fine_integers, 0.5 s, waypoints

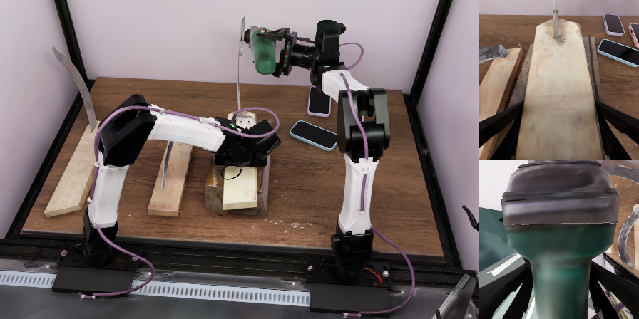R 445 -61 355, 22 97 1, -28 7 -96, 65. L 297 -24 119, 74 4 -67, 5 -100 0, 84. Camera -668 -92 1045, 71 5 -70, 8 -100 0
44545,-6140,35548,-15092,4033,584,6489,29657,-2426,11950,-28463,-744,-12739,8409

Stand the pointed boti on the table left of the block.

42907,-4758,29575,-15386,4119,1418,2359,29653,-2415,11948,-28466,-730,-12726,4358
